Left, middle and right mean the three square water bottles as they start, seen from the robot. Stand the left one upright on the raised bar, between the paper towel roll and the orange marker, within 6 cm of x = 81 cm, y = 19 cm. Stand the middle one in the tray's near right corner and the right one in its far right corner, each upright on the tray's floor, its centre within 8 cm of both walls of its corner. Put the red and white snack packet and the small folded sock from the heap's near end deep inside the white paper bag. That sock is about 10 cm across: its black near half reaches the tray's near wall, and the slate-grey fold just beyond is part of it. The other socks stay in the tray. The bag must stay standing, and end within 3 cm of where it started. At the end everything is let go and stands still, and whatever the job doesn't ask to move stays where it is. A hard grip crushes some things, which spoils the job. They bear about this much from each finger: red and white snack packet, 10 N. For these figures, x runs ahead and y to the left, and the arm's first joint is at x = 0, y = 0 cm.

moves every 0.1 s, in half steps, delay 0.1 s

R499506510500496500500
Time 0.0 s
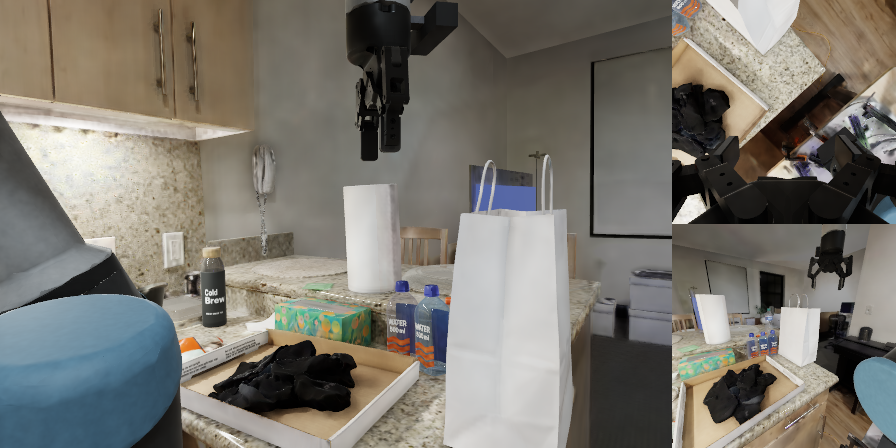C504 R513491374498600499516499401085

R492520537500486500500
R480542576500472500500
R460564613500460500500
R433584638500450500500
R402600651500442500500
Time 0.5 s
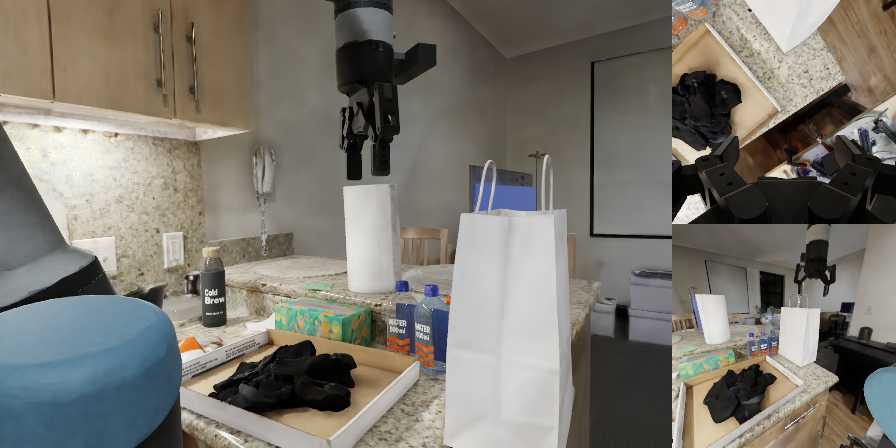C504 R509498389499600499534499406085

R373610651500438500500
R350612637500440500500
R339608613500444500500
R341598584500450500500
R367580555499462502500
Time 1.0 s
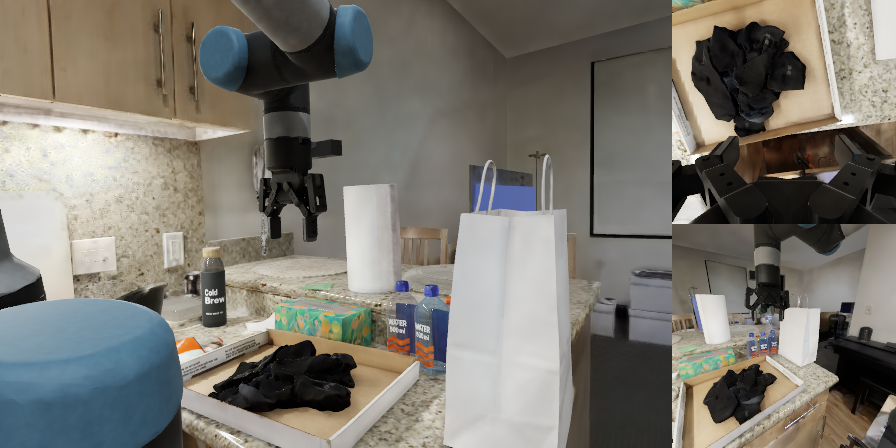C504 R479521421500600500572500431085

R412554527499476502500
R462528509497490501500
R490512499
R497506497
R497504495
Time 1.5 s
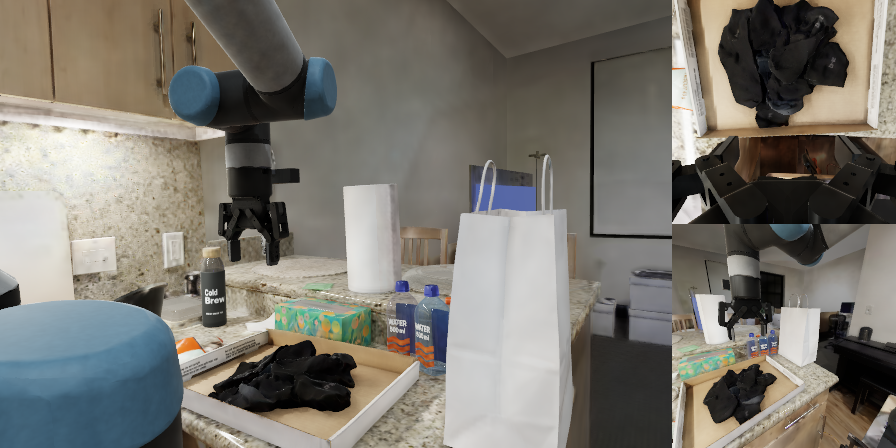C504 R464529427500600500581500442085

R497504495
R499504497
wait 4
R502514501501502503500
R508548500503506509500
R515594500509510519500
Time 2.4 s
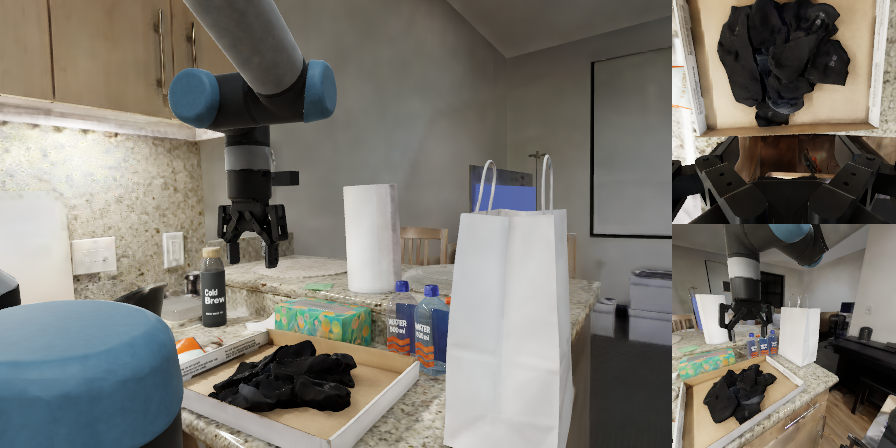C504 R464532426499600500581501441085

R519632493514516528500
R517648485519518533500
R513642473521520534500
R505624466521520532500
R497596463523520528500
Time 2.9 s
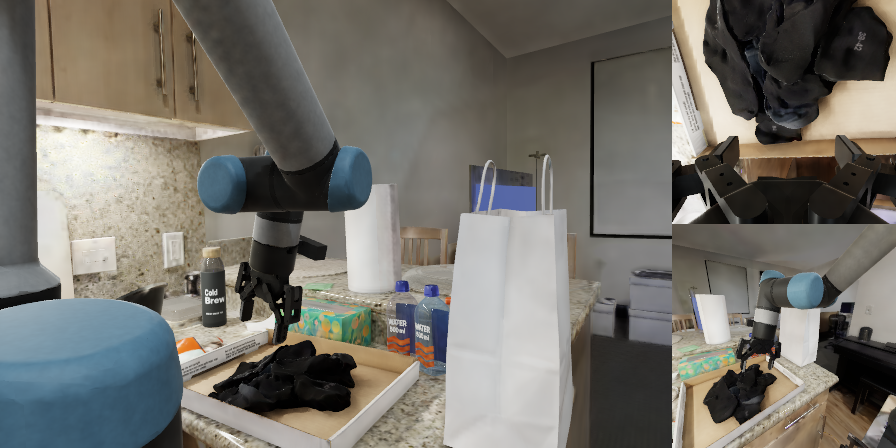C504 R467561423477596514570526433085

R491568468519516521500
R494538479513510512500
R499516491506504506500
hold
hold
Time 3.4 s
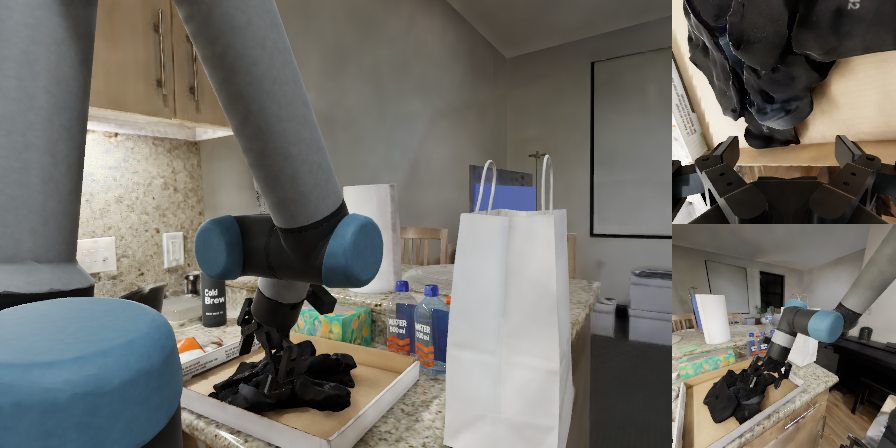C504 R465573417467590527559542431085

hold
hold
R497510501500500500489
R496520501500500500489
R492530500500500500478
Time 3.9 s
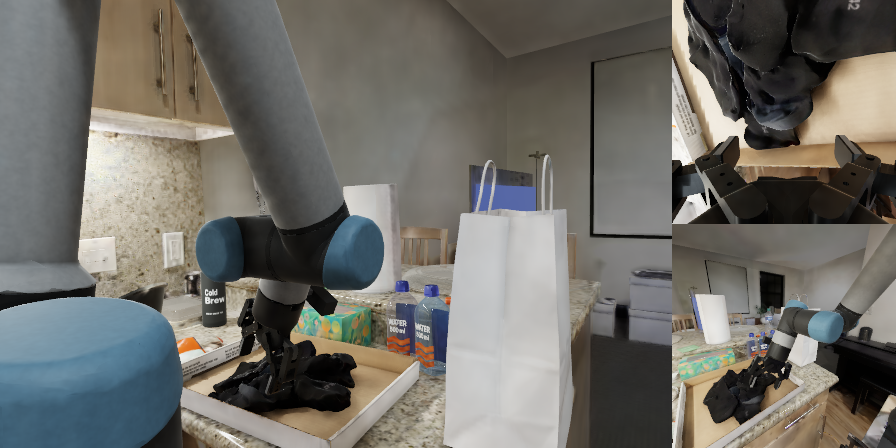C504 R465574417467590527559542431080

R492530500500500500487
R492530500500500500477
R492528500500500500488
R492526500500500500485
R492524500500500500495
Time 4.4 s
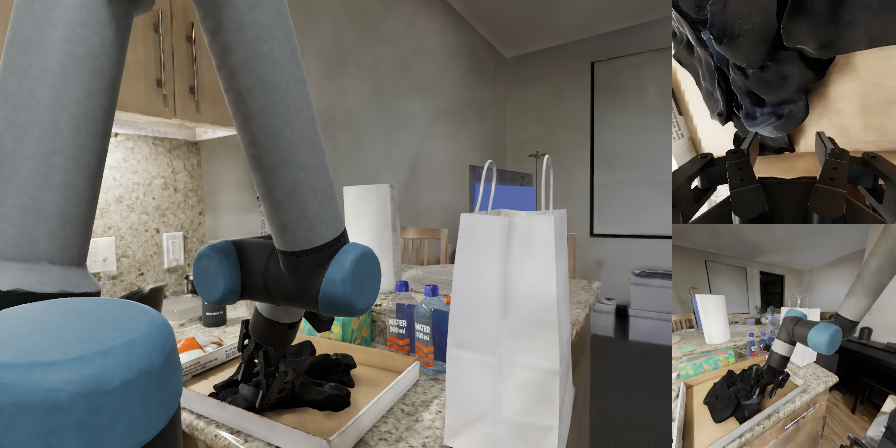C504 R464581417467590527559542431051

R492520500500500500495
R492518500
R494518500
R494518500
R496512501
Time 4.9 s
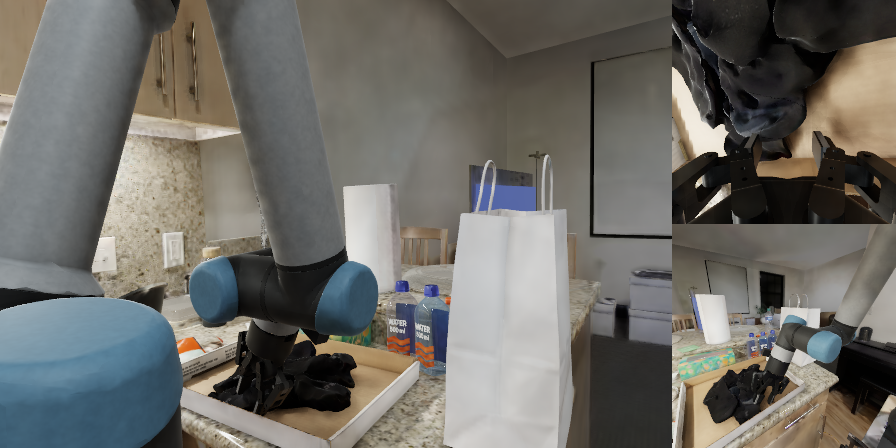C504 R463585417467590527559543431046

R496504501
R496500501498500499494
R494500505500500500494
R494500506500500500488
R496500507500500500494
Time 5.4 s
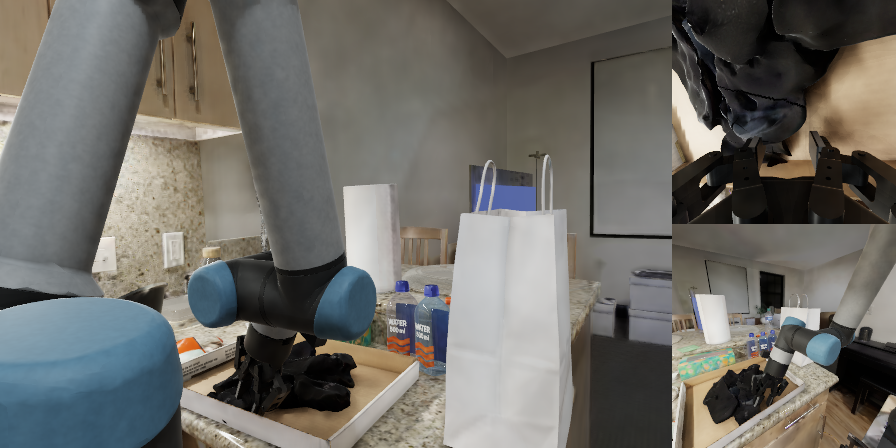C504 R462586418467590527559542431040

R494498505500500500488
R494496505500500500494
R494496505500500500488
R496496507500500500494
R496496505500500500484
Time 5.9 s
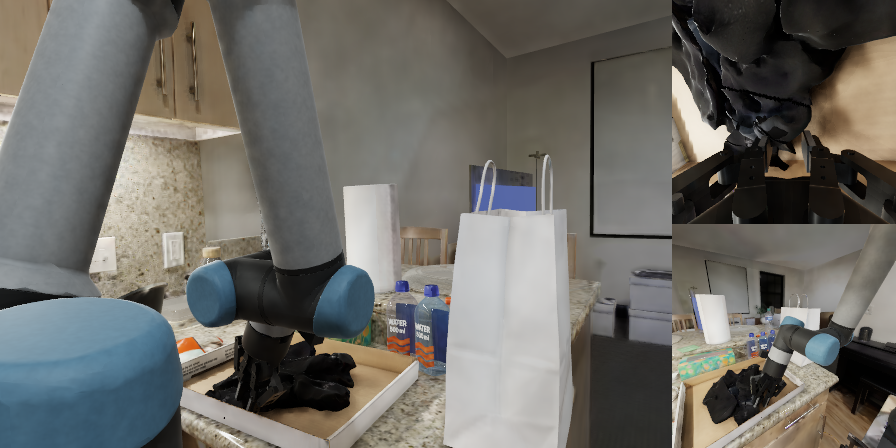C504 R461586419467590527559542431026

R496496505500500500489
R497496503500500500478
R499498502500500500480
R499498502500498500480
R499498502500498500480
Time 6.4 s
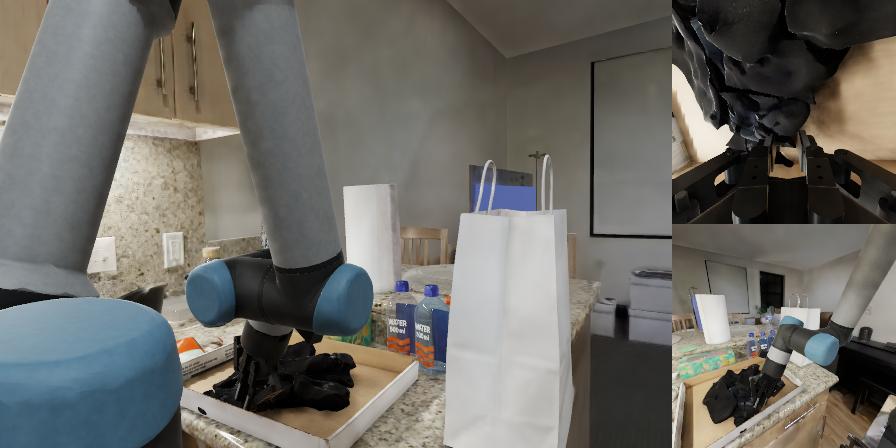C504 R460585419467590527559542431020

hold
hold
hold
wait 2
R504482501
R508466500
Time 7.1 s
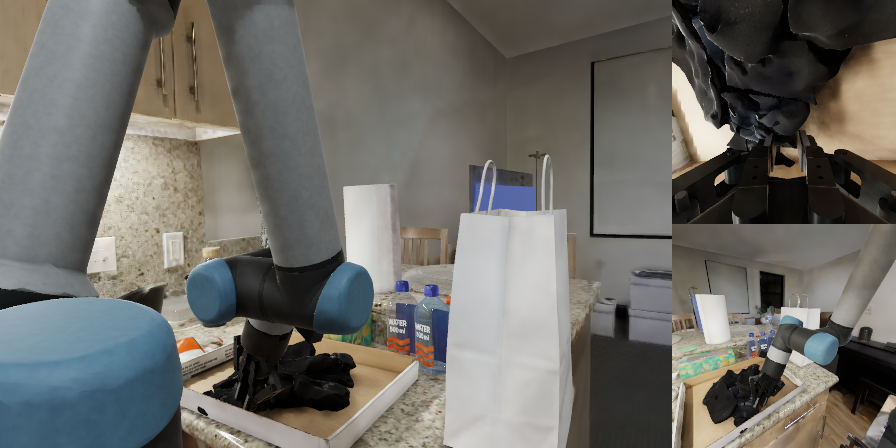C504 R460585419466590527559542432020

R514446502500504500490
R516438501497506501490
R519428500497508501490
R521424500497508501490
R519436500497508501490
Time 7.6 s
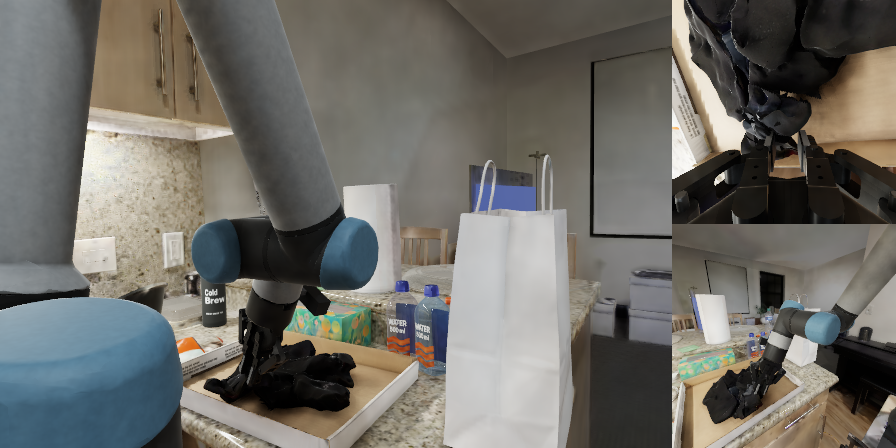C504 R463572419467590526557542429020

R515450500497506501490
R509474499
R506488500
R504500501
hold
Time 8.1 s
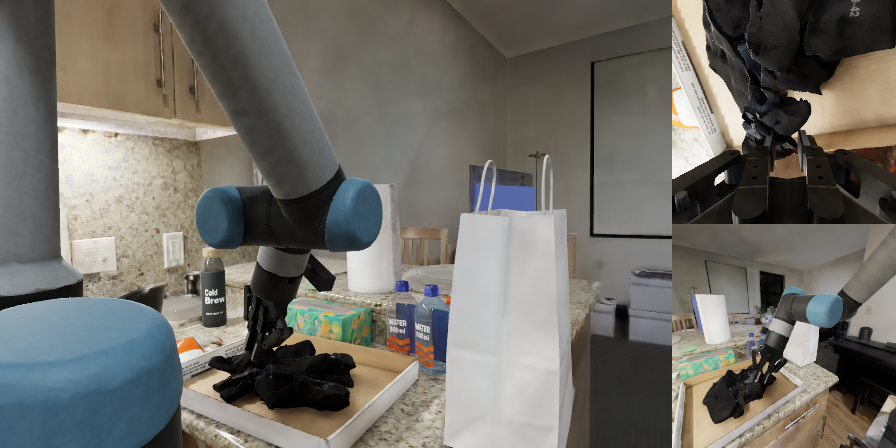C504 R465564419467591526554541427020

hold
hold
hold
hold
hold
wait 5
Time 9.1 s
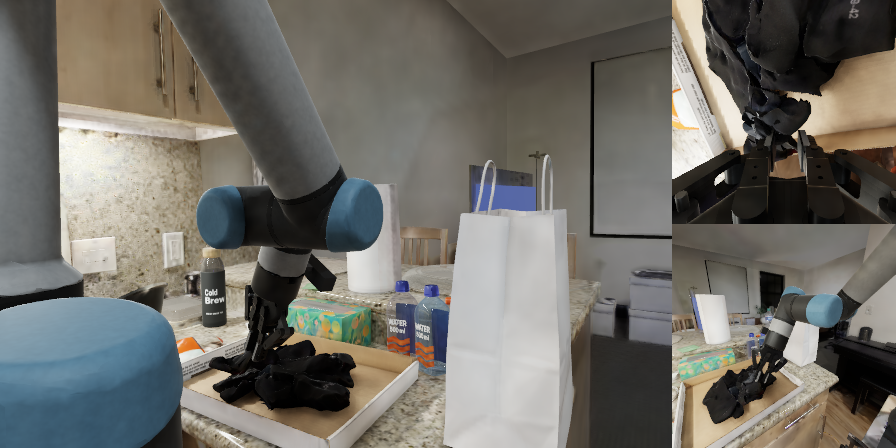C504 R465564419467591527554541427020

hold
hold
hold
hold
hold
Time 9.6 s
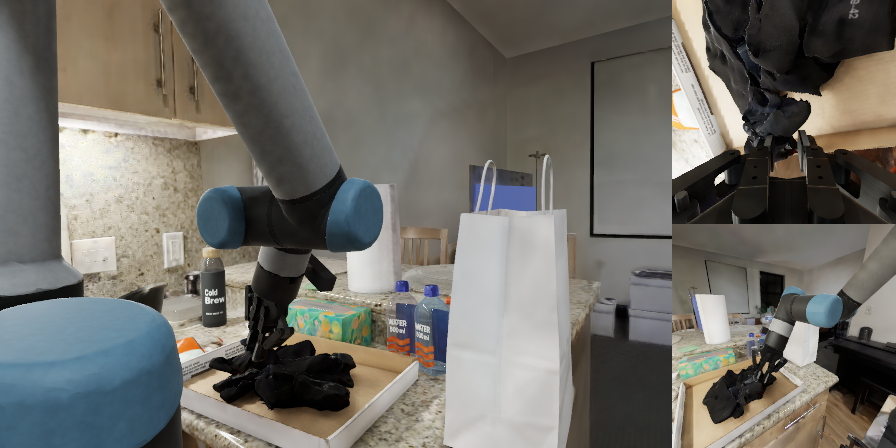C504 R465564419467591527554541427020

hold
hold
hold
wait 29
R516480497497506501490
R529460494494512500490
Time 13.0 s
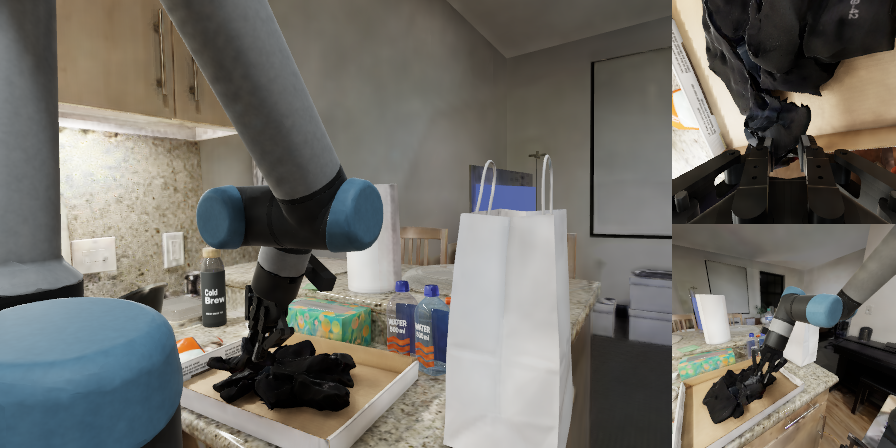C504 R466563419467591526554541427020

R550428493490520499490
R559410491485524500490
R570396491484528499490
R570396491484530499490
R572396491486530498490
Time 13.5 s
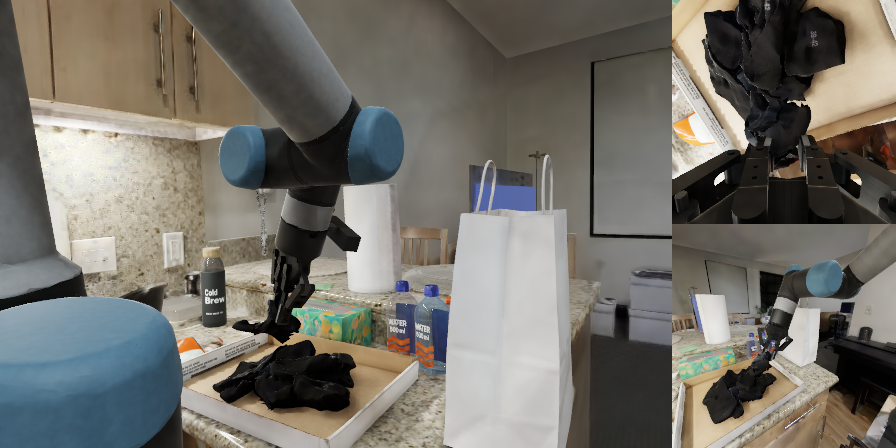C504 R478546418471593523540533415020

R573396489486530498490
R573394489486528498490
R571394489484530497490
R571394489487530496490
R571396489487530496490
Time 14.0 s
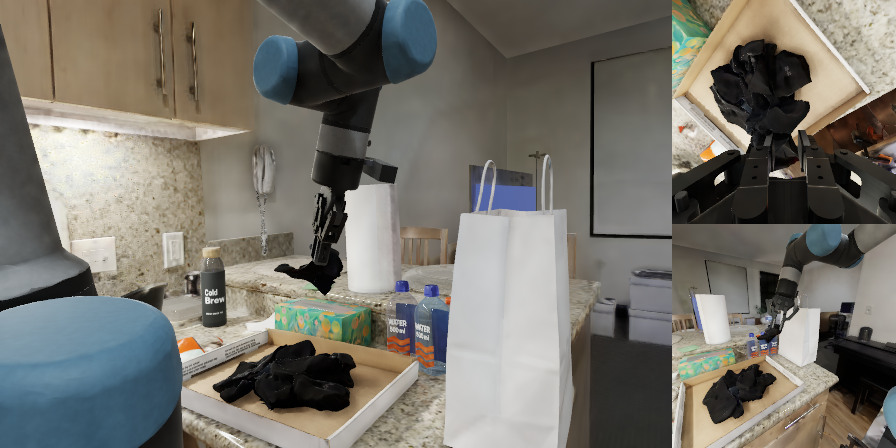C504 R495522416478596517519522404020

R571396489489530496490
R571396489487530496490
R573398487487530496490
R577402489487530496490
R581406488489530496490
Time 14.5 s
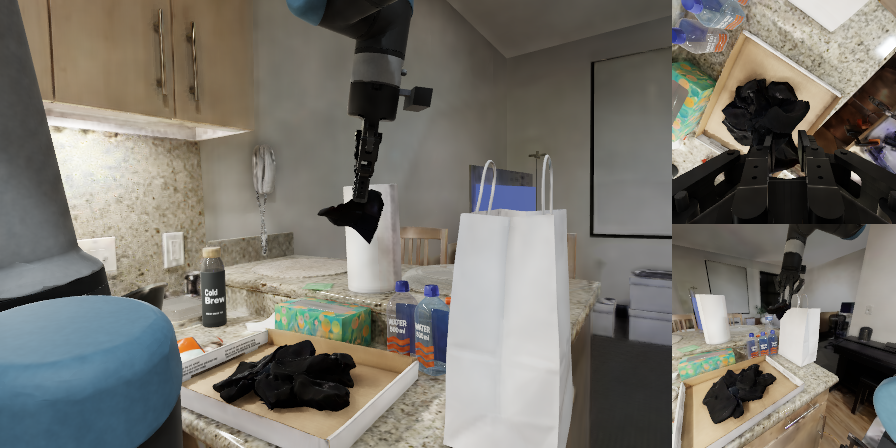C504 R512498413485598512496511401020

R583408489489530494490
R586412485491530495490
R590416487491530495490
R595422486491528495490
R597424486491528495490
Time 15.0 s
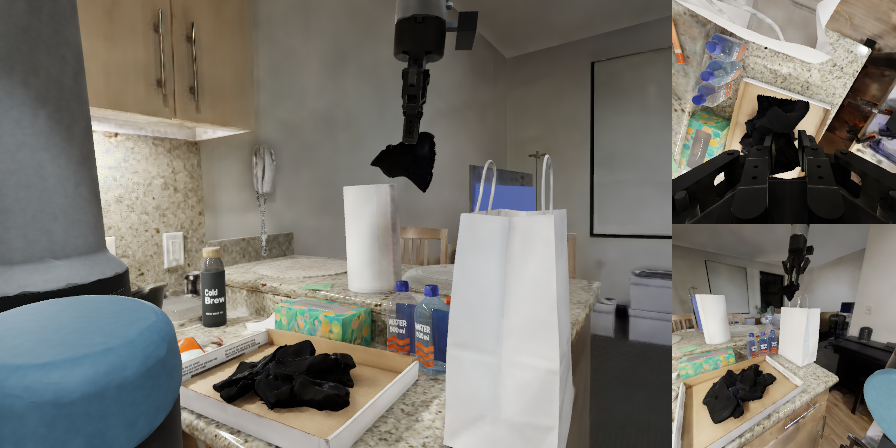C504 R532477410491599507472505404021

R599428485492528493490
R603430484492528493490
R601436486492526493490
R599440485493524496490
R577452489495520496490
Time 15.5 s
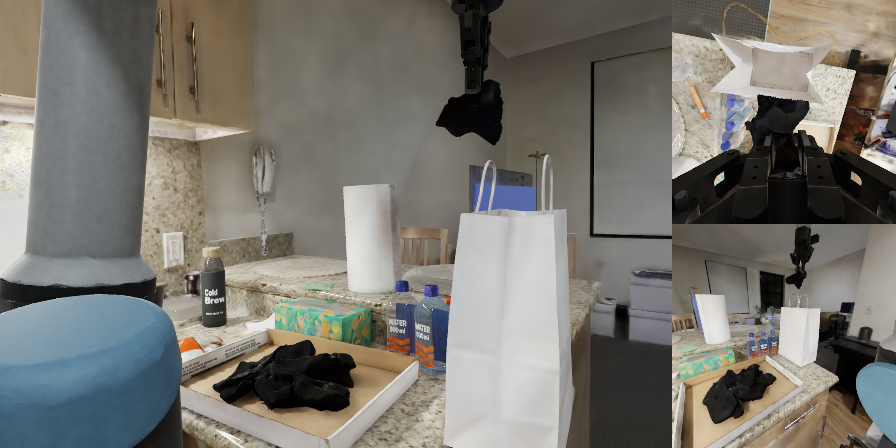C504 R553462408498600502454501411021

R560464490497514497490
R529482494498508499490
R511494497
hold
hold
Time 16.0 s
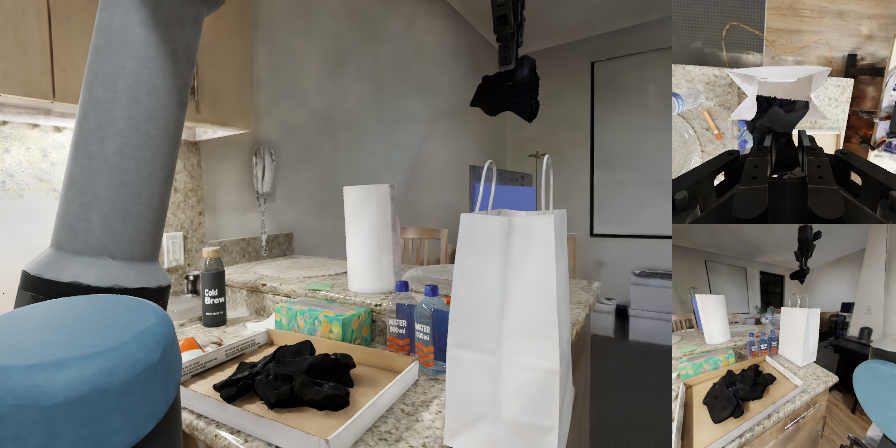C504 R566455406500600500445500417021

hold
hold
hold
hold
hold
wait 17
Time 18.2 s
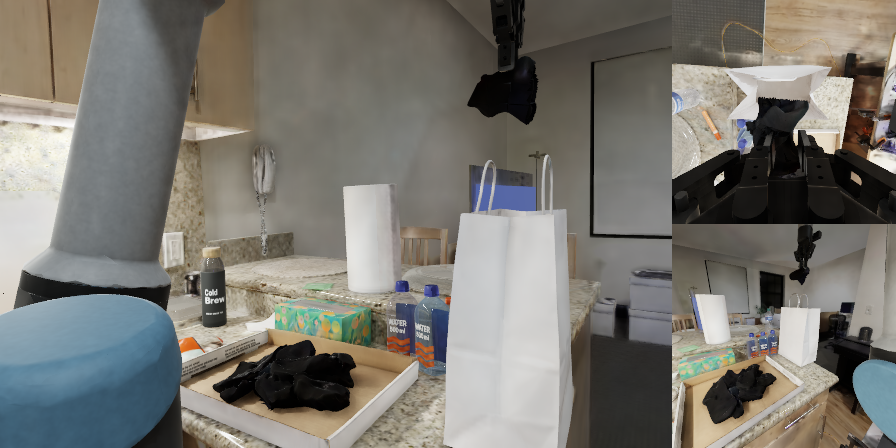C504 R565455406499600500445500417021

hold
hold
hold
hold
hold
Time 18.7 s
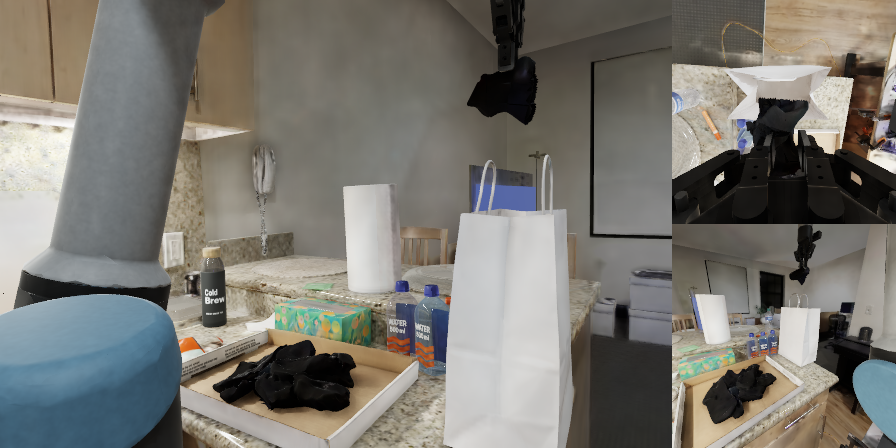C504 R565455406499600500445500417021

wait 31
R503512499
R505524497
R507532498
R509530497
R509530497
R510530495
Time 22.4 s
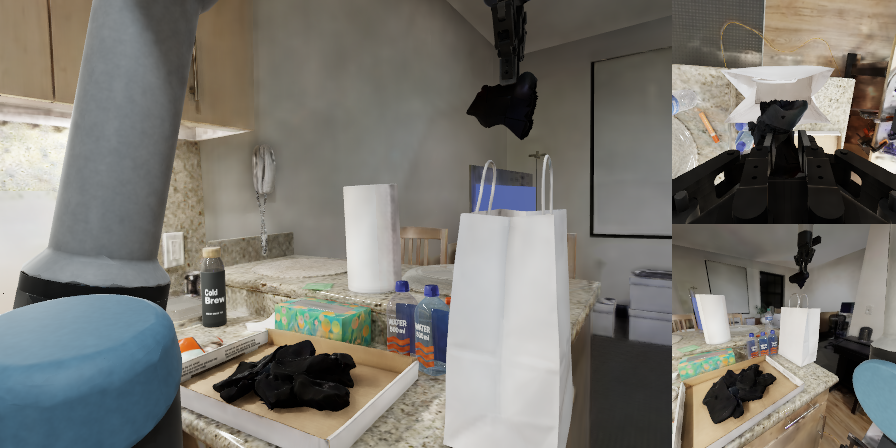C504 R566461406499600500445500417021

R509532497501502498490
R510532495
R510532495
R510530495
R510530495
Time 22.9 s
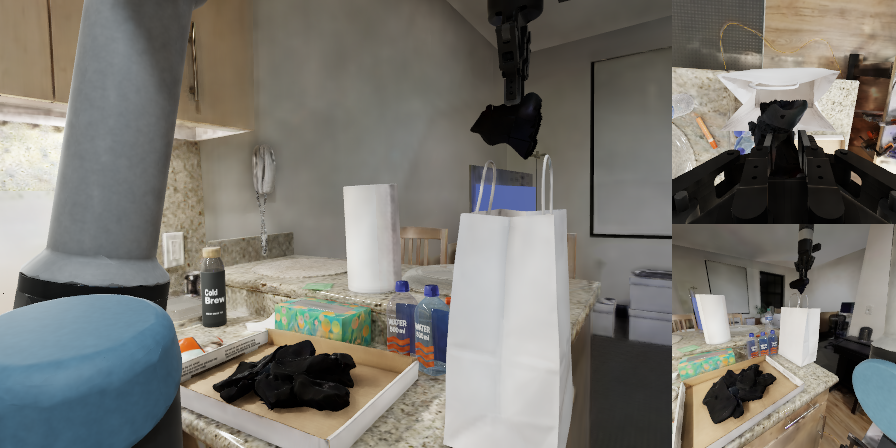C504 R567468405500600500444500417020

R508530494
R508530494500502500490
R508530496
R509532497
R508532496
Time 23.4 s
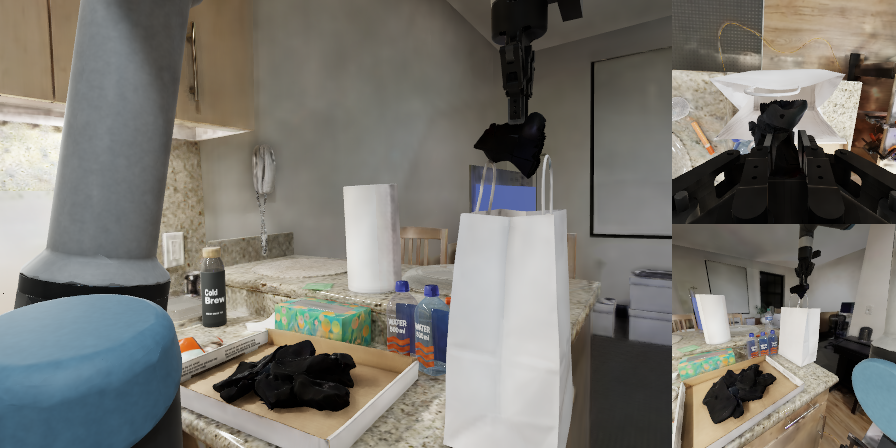C504 R569475405499600500444500417020

R508532496
R506530495
R508532496
R505532497
R505532497
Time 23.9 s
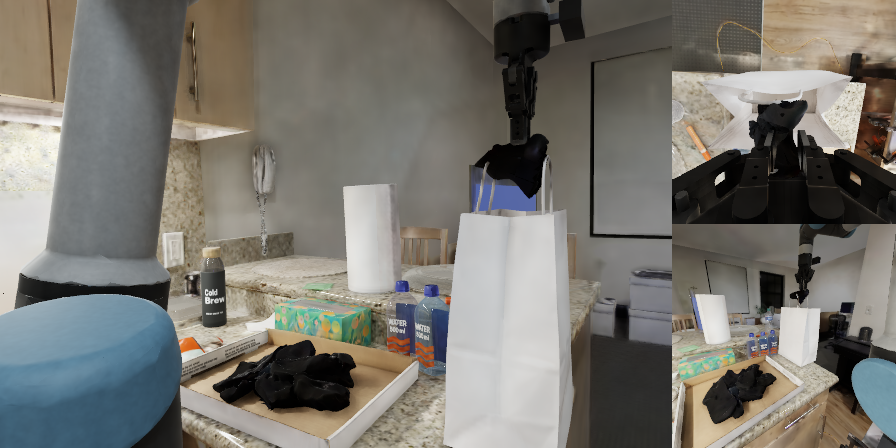C504 R569482404499600500444500417020

R503532497
R503532497
R503532499
R504530499
R504530499
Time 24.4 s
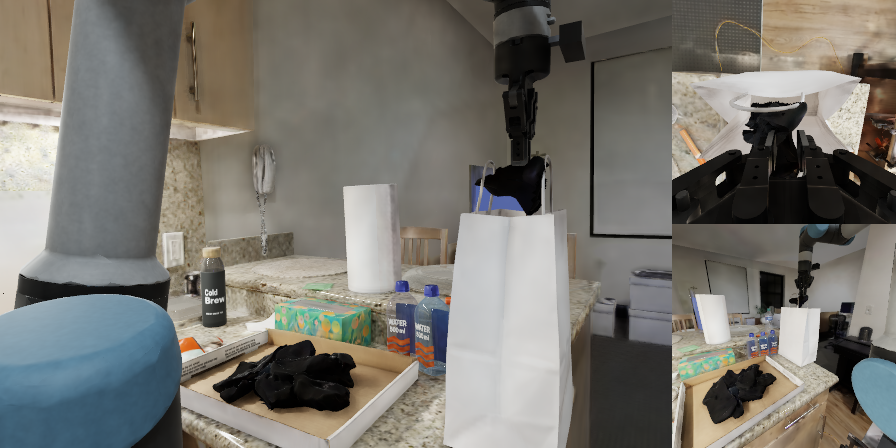C504 R569489404499600500444500417019

R503532499
R503534499
R503532499
R504530499
R503532499
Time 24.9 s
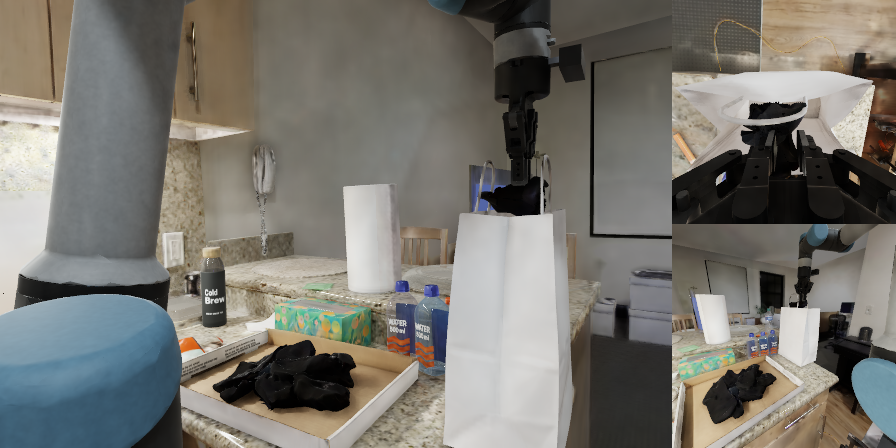C504 R569497404500600500444500417018

R503534499
R503536499
R504534499
R504532499
R504532499
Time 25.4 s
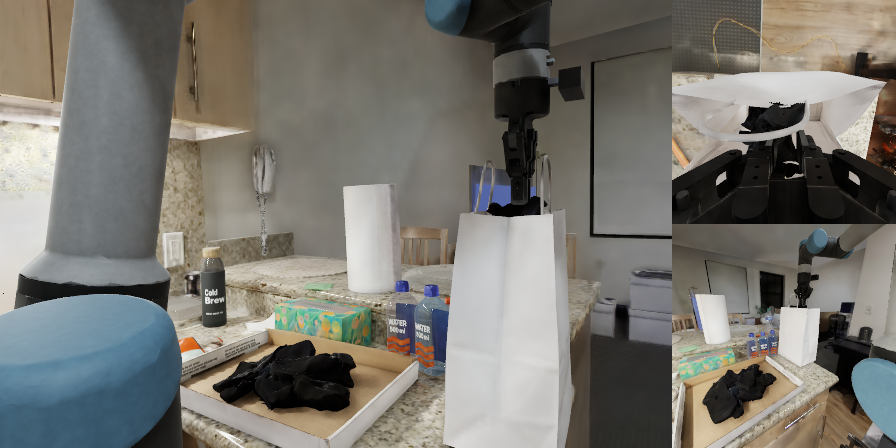C504 R569504404500600500444500417018

R504530499
R504530499
R503530499
R503530499
R503530499
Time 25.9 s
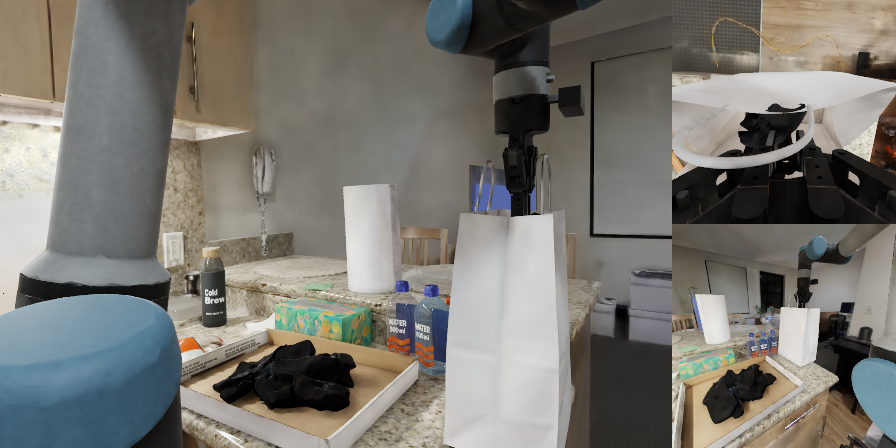C504 R569510404500600500444500417018

R504528499
R504530499
R504530499
R504520499
R503510499
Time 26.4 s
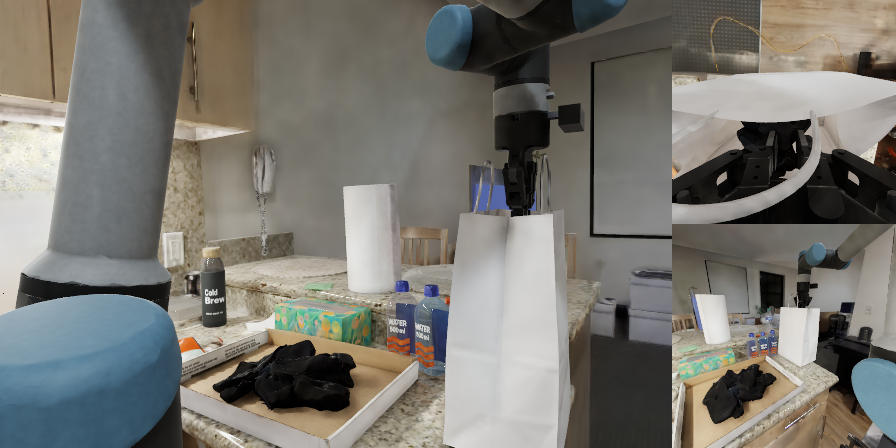C504 R569515404500600500444500417017

R503504499500502500521
R503506499500502500521
R504504499500502500521
R504502499500500500513
hold
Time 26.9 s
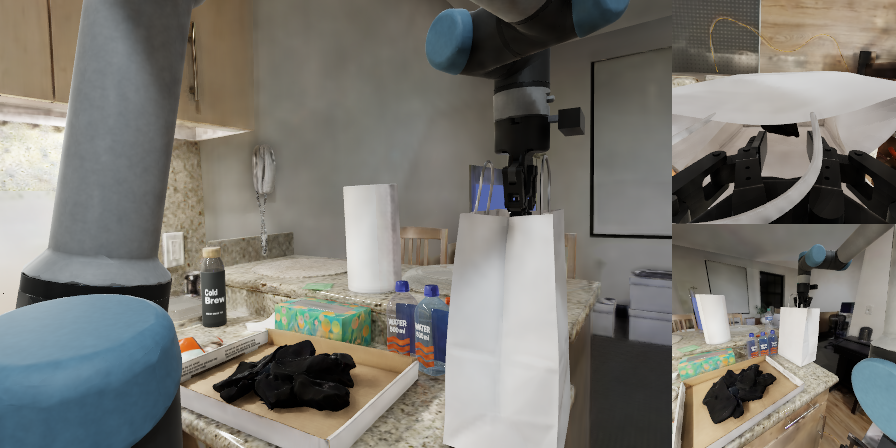C504 R569516404500600500443500418037

hold
hold
hold
hold
hold
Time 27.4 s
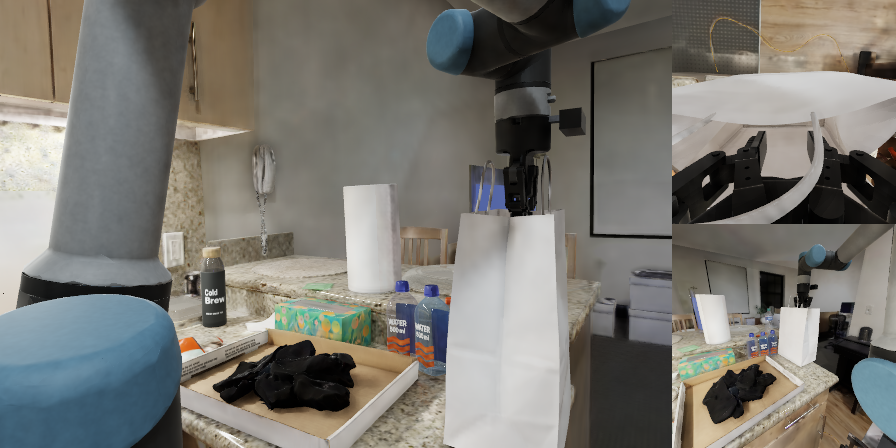C504 R570516404500600500443500418038

hold
hold
R500476500
R500450500
R500412500
R498390499
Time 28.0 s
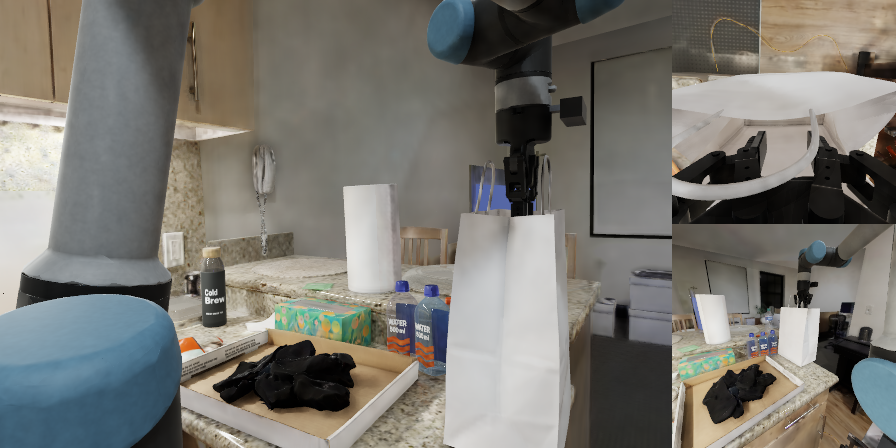C504 R570511404500600500443500418038

R498374499
R498372499
R498376499
R498380499
R498406499
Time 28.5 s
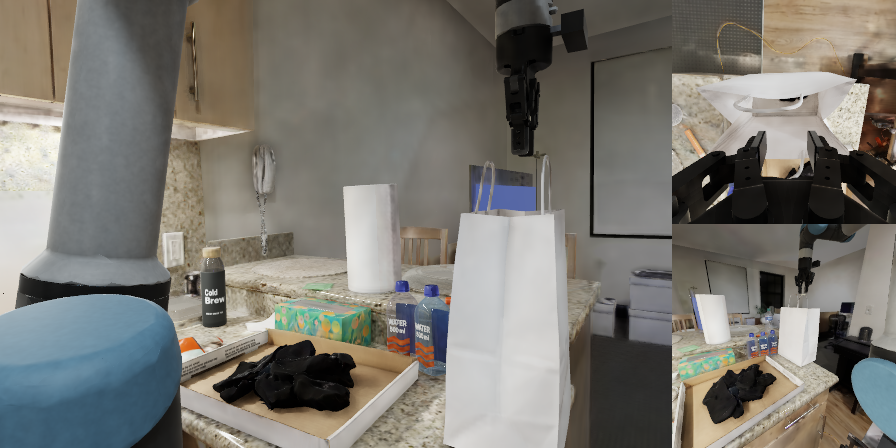C504 R570483404500600500443500418038

R498428499
R496466499
R498486499
hold
hold
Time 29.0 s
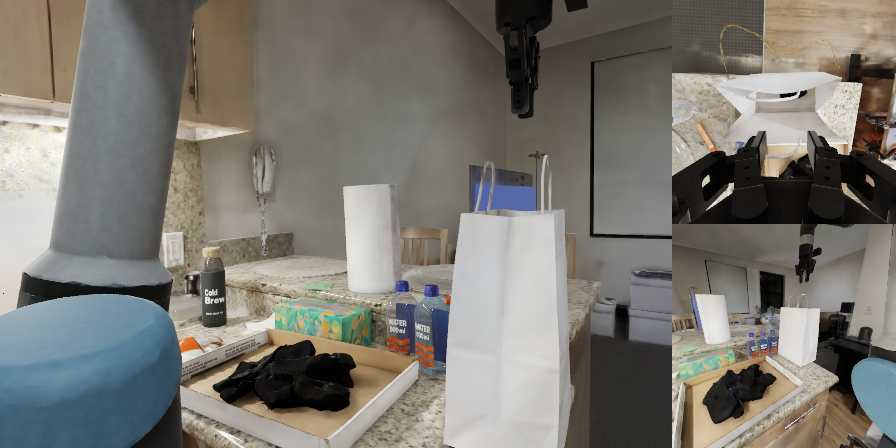C504 R570471404500600500443500418038

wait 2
R491510514499496502500
R471538558501484509500
R437578621503466518500
R391622680504448528500
R337656717504434535500
R378610646501454523500
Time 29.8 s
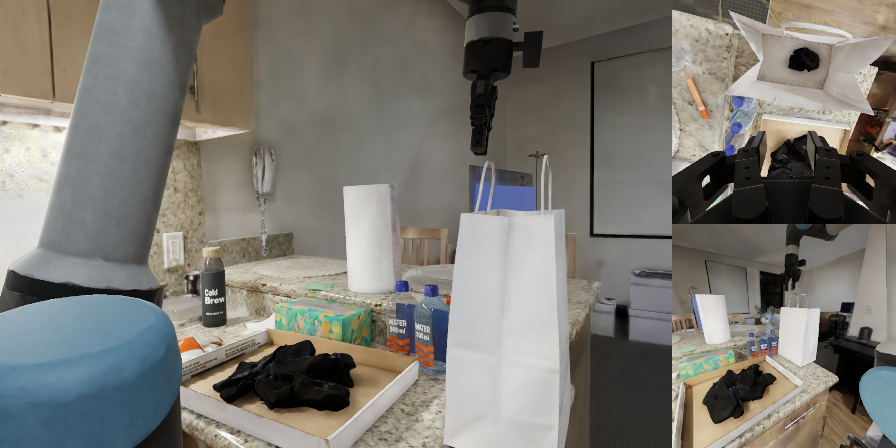C504 R556487427487599501464496407038

R340624647500450527500
R279654661500440534500
R305634640501448530500
R279638615499448529500
R227660601495442534500
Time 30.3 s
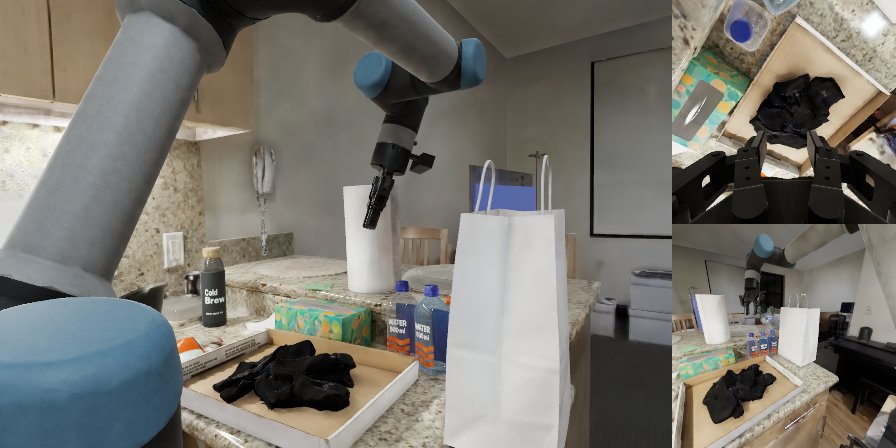C504 R516517462466594491506493400038

R258640583495448530500
R259630548495454530500
R235640521492450531500
R269620515494458525500
R298604489493464521500
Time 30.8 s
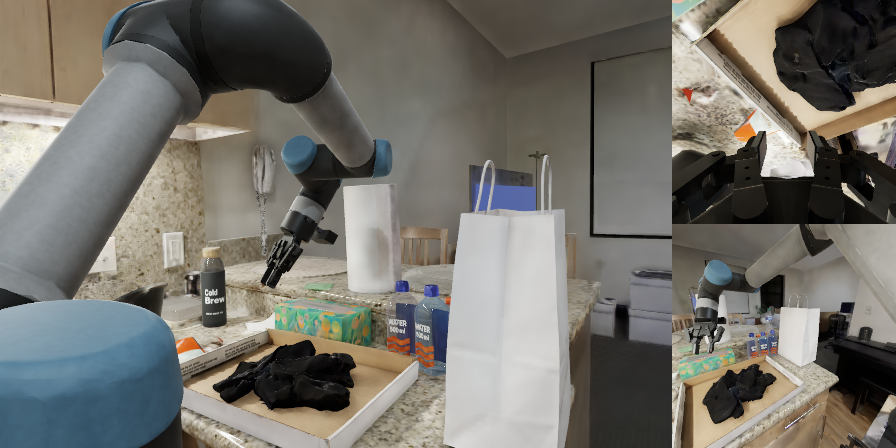C504 R462547476452583472544495410038

R307600475493468521500
R279614464492462525500
R365570470495476515500
R440532483498490506500
R483510493
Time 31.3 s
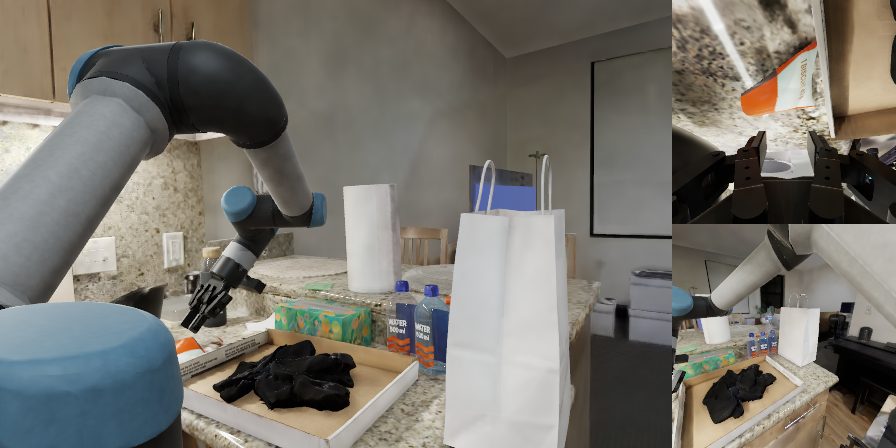C504 R418569471449573455566500425038

R497502497
hold
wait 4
R496506499500490500500
R497516497501482498500
R495526494501472498500
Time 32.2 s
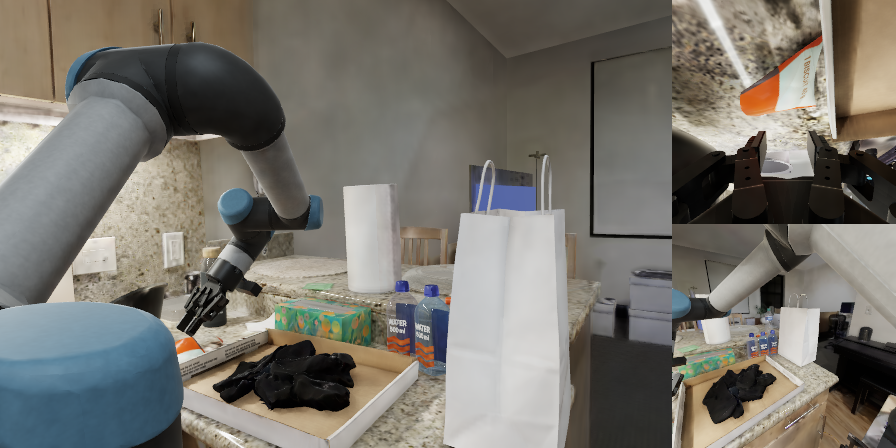C504 R417571470450573453568500427038

R495530494501468498500
R495532494499466502500
R495532494499468502500
R497532495497478501500
R497530497498486499500
